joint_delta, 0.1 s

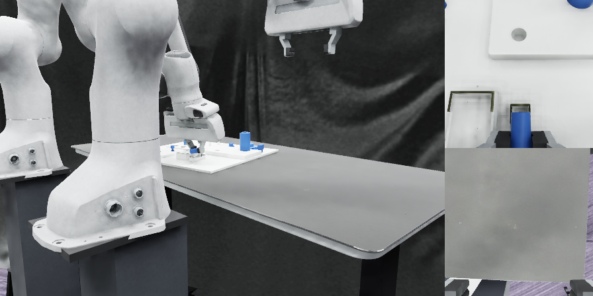R joints -9 -32 -12 -154 -8 123 29, 335 -386 300, 0 0 -100, 0 -100 0, 78. L joints -49 24 23 -146 56 180 -50, 382 16 40, 26 4 -97, 17 -99 1, 14. Camera -312 -802 235, 69 70 -18, 72 -70 0

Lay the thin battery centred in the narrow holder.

L486522515510505514494486
